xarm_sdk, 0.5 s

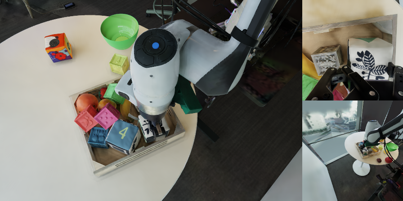R 601 75 67, 0 0 -100, 41 91 0, 69. Camera 747 234 648, -30 -34 -89, -75 66 0
arm.set_servo_cartesian([601.4, 75.4, 66.7, 179.9, 0.0, 155.5])
arm.set_gripper_position(668)

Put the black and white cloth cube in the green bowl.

arm.set_servo_cartesian([593.9, 72.3, 132.7, 179.9, 0.0, 155.4])
arm.set_gripper_position(281)
